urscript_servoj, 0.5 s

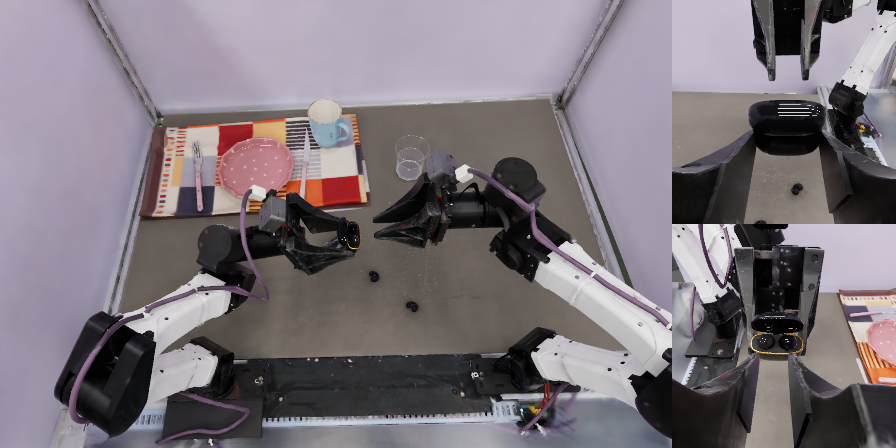R joints 34 58 47 13 -57 2, 174 -21 328, -1 100 3, 100 1 -2, 26. L joints -29 64 23 70 58 -26, 174 39 288, 1 -97 25, -100 -1 2, 54. Camera -179 29 951, 50 3 -87, -1 -100 -5
servoj([0.5866, 1.0077, 0.8155, 0.2356, -0.9934, 0.0358]) # right
rq_move(180) # right
servoj([-0.5091, 1.1217, 0.4010, 1.2202, 1.0052, -0.4465]) # left
rq_move(101) # left

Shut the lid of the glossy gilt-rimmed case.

servoj([0.7827, 1.2429, 1.3736, -0.5013, -0.7452, -0.2557]) # right
rq_move(196) # right
rq_move(218) # left
